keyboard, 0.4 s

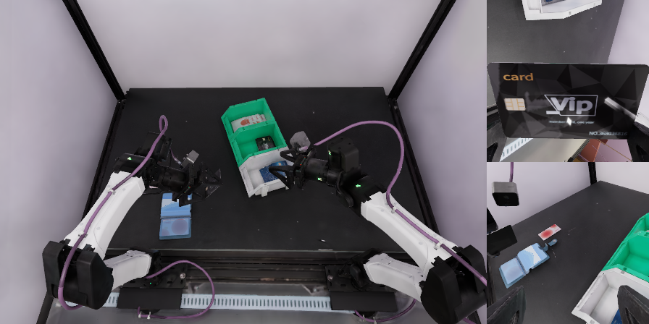R 81 722 429, -84 33 43, 51 22 83, 64. L -109 759 365, 80 60 2, 59 -80 13, 84. Camera 970, -2 86 51, 100 2 0

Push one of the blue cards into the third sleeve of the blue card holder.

R> d4 f22 w15 k9 e7 l11 x1 L> a39 f29 s6 k2 j15 x4
